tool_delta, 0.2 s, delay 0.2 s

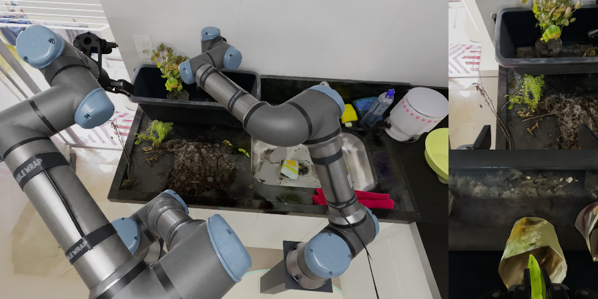R -45 853 807, -1 99 -17, 100 0 -6, 14. L -323 550 555, 2 86 50, 100 3 -9, 87. Camera 993, 1 84 54, 100 -1 0

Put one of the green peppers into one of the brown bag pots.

R506500538500500499501 L500500500500500500501
